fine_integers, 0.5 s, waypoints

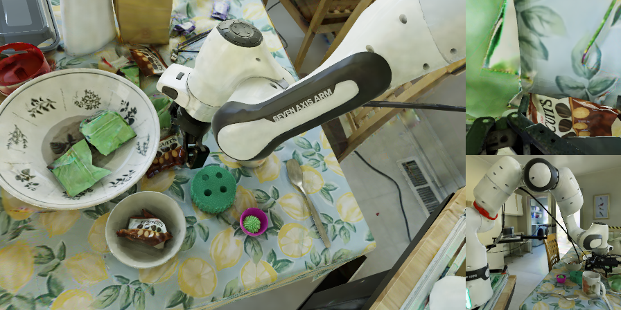R 646 181 21, 10 26 -96, -93 38 0, 83. Camera 379 432 720, 22 -43 -88, -69 -70 17
64567,18096,2061,-16198,24063,2349,8317

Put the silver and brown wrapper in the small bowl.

65529,18302,118,-16289,24068,2287,8340
